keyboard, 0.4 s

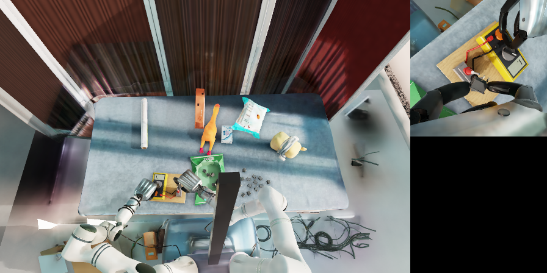R -136 1179 326, -51 86 -4, -67 -37 64, 21, tips 4 97 111, -8 118 141, -16 79 91, -33 80 78, -49 78 65. L -276 1263 310, 28 96 -1, 34 -9 94, 0, tips -14 100 106, 5 105 142, 11 79 90, 26 80 78, 42 87 67. Camera 1303, -1 89 45, 100 1 0

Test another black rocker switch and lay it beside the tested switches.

R> f11 x21
